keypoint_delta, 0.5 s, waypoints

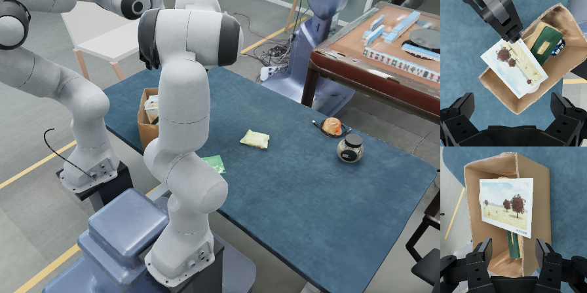R -149 767 1108, -55 83 3, 83 56 -6, 50. L -228 682 1160, 0 100 0, -68 0 -74, 85. Camera 998, 0 69 72, 100 0 0

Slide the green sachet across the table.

R522555417559541551544509489
